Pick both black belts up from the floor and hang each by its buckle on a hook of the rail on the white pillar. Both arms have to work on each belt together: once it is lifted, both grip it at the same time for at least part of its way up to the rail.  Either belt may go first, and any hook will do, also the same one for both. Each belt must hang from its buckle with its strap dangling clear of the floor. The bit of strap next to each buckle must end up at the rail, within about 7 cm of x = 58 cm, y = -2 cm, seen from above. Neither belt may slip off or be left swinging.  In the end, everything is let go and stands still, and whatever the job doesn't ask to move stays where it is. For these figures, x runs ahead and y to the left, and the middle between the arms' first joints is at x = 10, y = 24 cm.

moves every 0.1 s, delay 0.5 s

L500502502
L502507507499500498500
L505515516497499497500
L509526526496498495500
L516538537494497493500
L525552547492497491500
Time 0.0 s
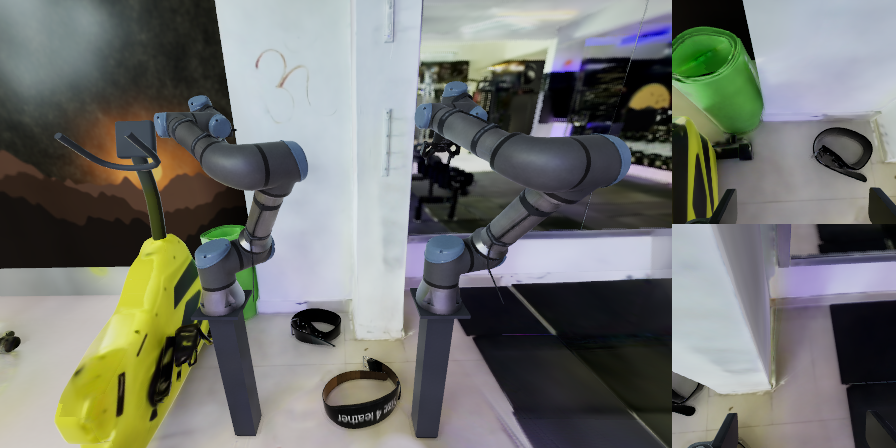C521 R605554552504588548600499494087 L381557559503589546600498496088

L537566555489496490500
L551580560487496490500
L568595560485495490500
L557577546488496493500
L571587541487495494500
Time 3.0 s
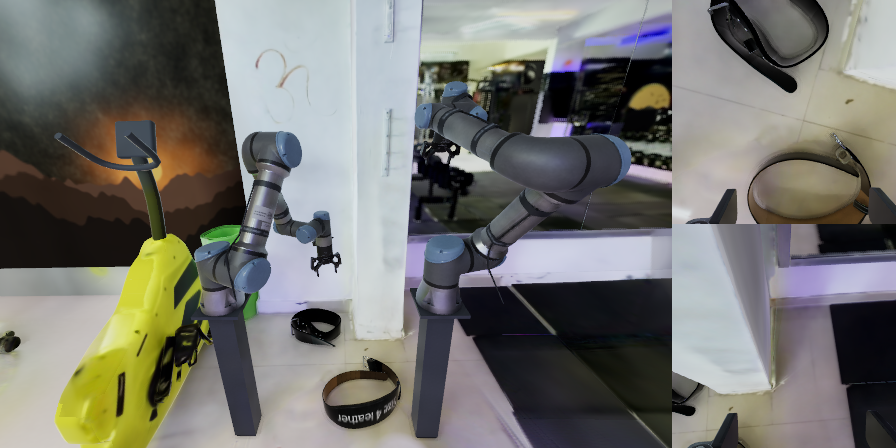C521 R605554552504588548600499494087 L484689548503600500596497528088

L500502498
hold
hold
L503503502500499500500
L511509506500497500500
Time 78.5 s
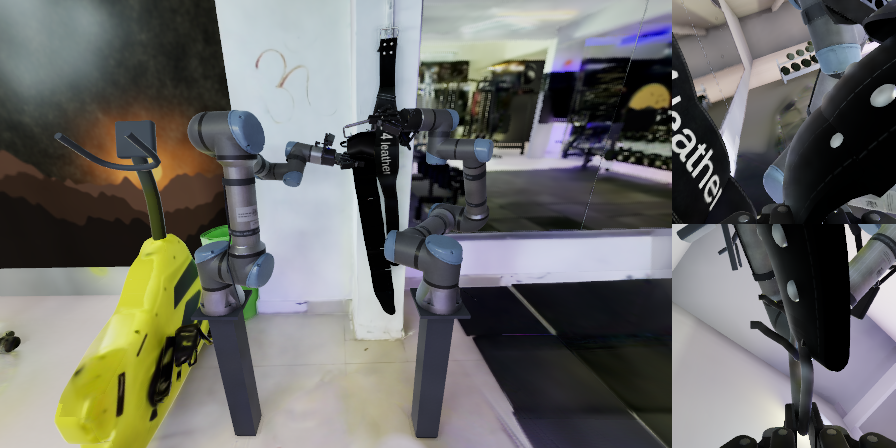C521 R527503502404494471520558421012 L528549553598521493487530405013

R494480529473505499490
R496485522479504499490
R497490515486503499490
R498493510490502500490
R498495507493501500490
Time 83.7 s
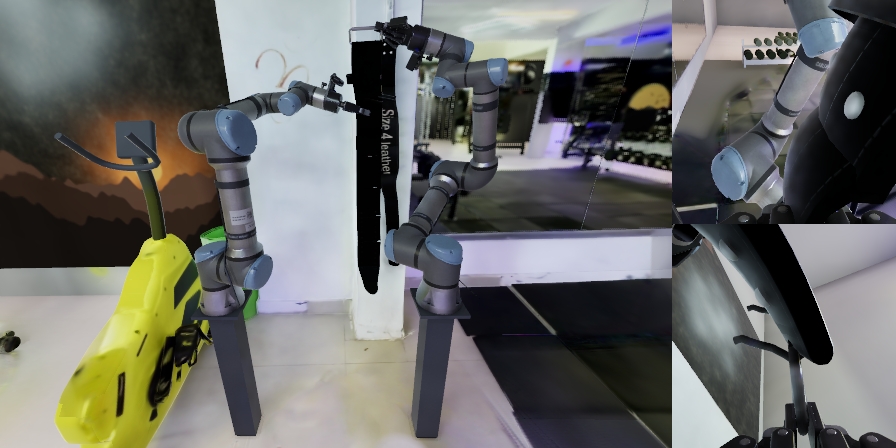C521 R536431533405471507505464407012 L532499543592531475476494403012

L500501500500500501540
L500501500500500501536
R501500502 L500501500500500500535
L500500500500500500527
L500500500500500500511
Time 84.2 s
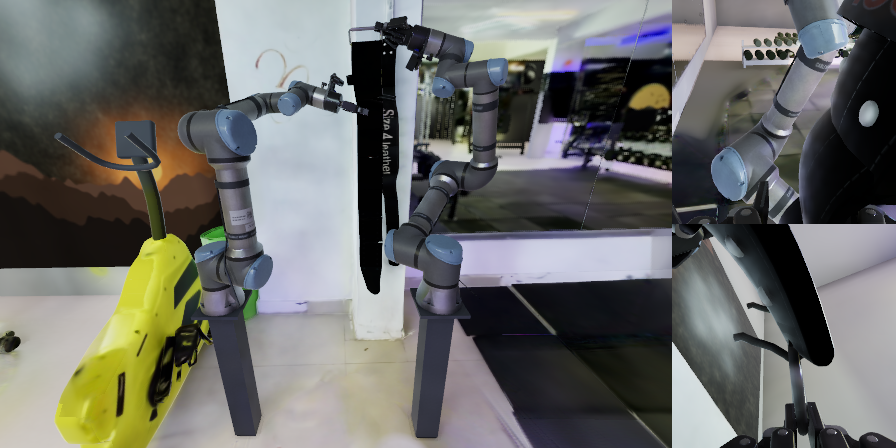C521 R535431533405471507505464407012 L532499543592531475476494403053

hold
hold
hold
hold
hold
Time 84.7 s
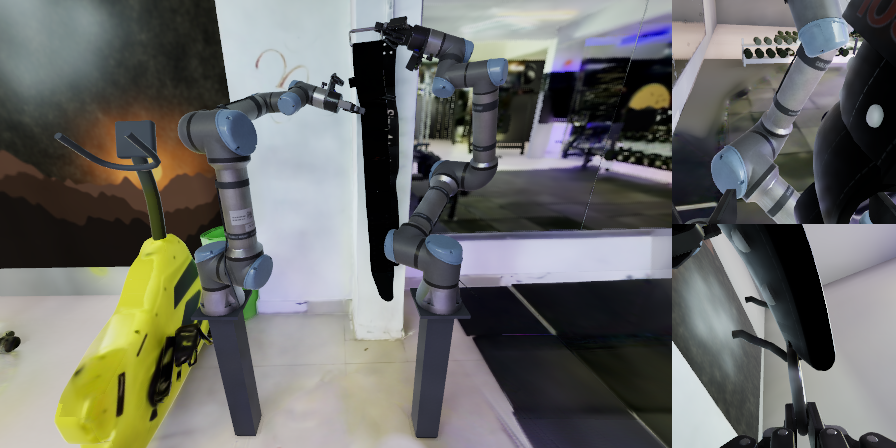C521 R536431533405471507504464407012 L532499543592531475476493403088

hold
hold
hold
hold
hold
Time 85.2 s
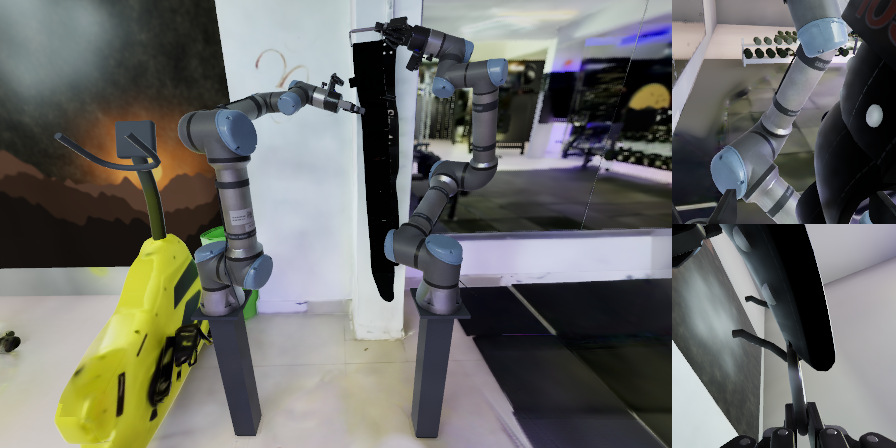C521 R536431534405471507505464407012 L532499543592531475476493403088

hold
hold
R518487494
R536475489
R547464492499502501490
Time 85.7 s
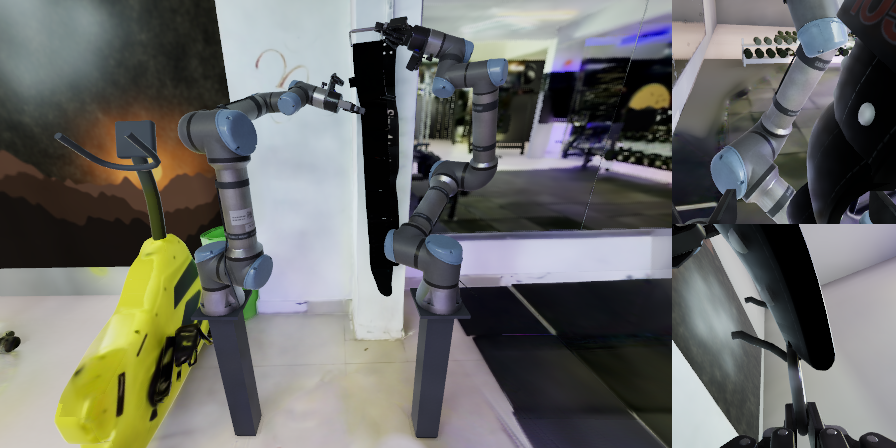C521 R536431534405471507505464407012 L532499543592531475476493403088

R552458496499504501490
R544457511498509501490
R536458525498512501490
R528459537497515501490
R522460545497517501490
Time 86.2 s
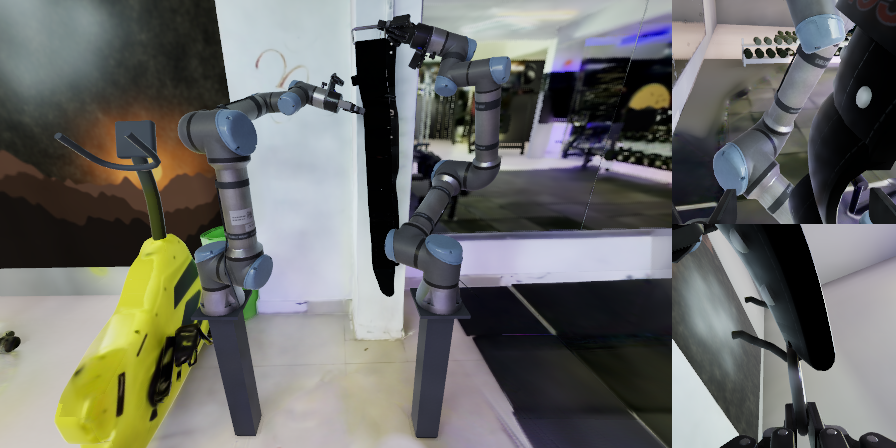C521 R541427533405470507505464407012 L532499543592531475476493403088

R519461550497518501490
R518461552497518501490
R518462553497518502490
R517462553496518502490
R517462553496518502490
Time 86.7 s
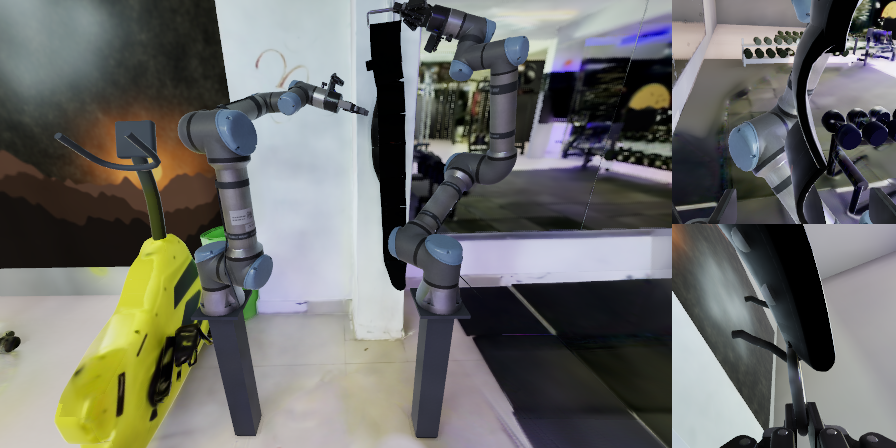C521 R553415539406469518495462408012 L532499543592531475476493403088

R516462553496518502490
R512472539497514501490
R507482526498510500490
R503490514499505500490
R501495506
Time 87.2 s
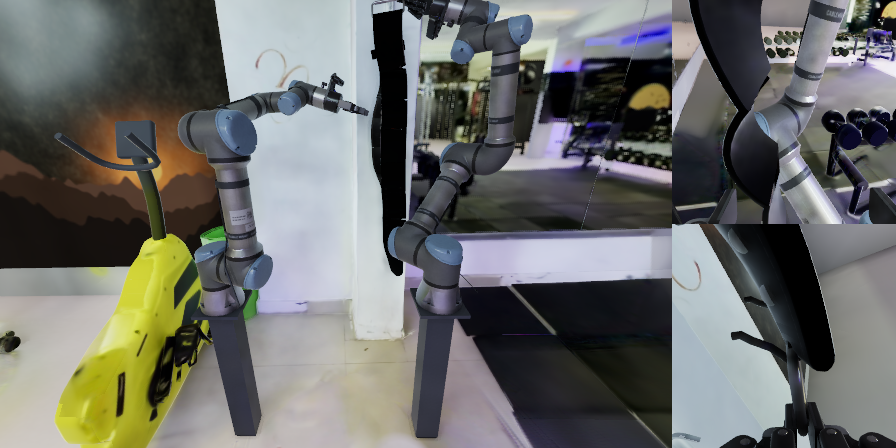C521 R558403555412469536478459411012 L532499543592531475476493403088

R500498502
R499499501
hold
hold
hold
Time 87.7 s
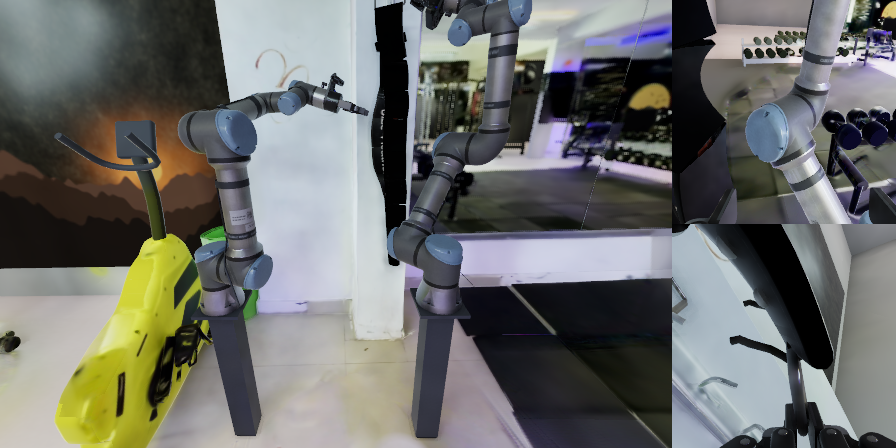C521 R561396565417469547469456416012 L532499543592531475476493403088

hold
hold
L500502500502499501500
L501503500504498502500
L502505501507496503500
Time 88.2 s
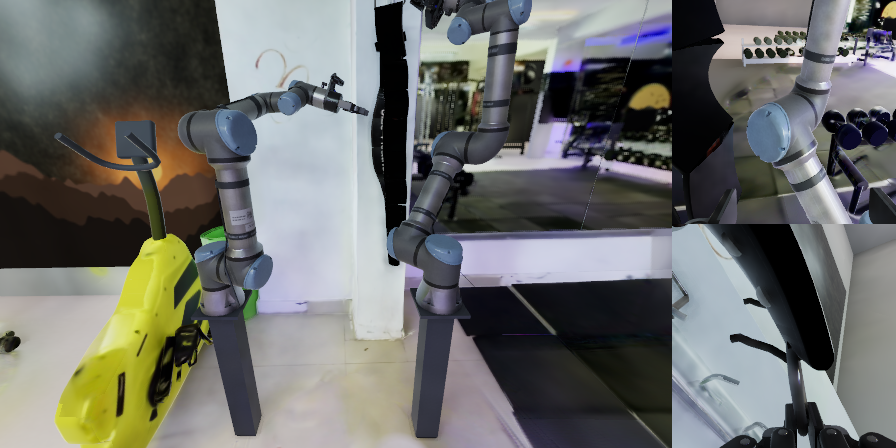C521 R561396565417469547469456416012 L532499543592531475476493403088

L502506501510494504500
L503505503513492505500
L503503505516489505500
L503499508518486504500
L502493511520483502500
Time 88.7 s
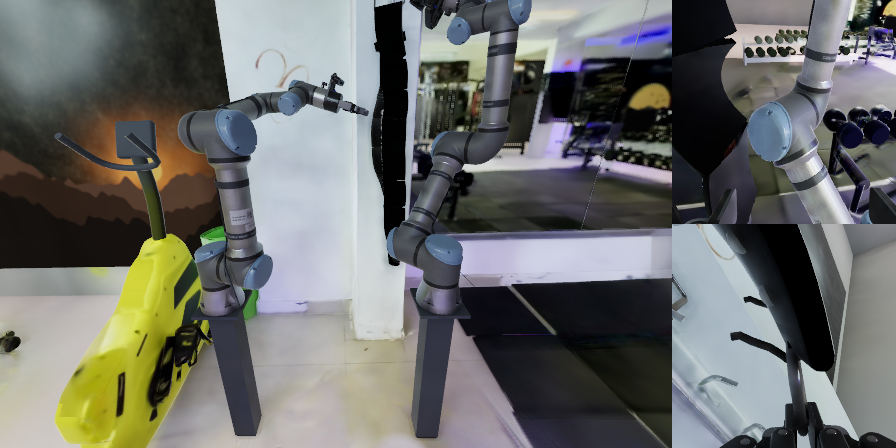C521 R561396565417469547469457416012 L533500543591533476477495403088

L501486514521480500500
L499477516521477496500
L496467516521475493500
L492456515521474488500
L488446512520473484500
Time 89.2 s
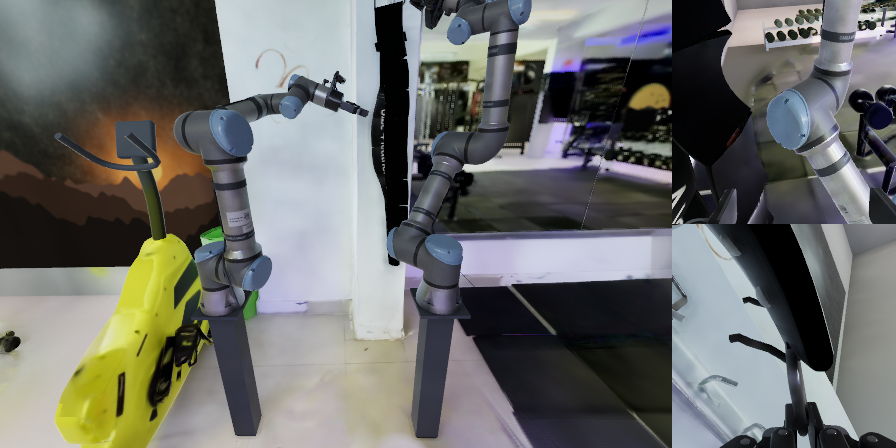C521 R561396565417469547469456416012 L534501545591540491487509401088

L483437508519473479500
L477431502517474475500
L471427496516475472500
L465425491514477469500
L460426485512480468500
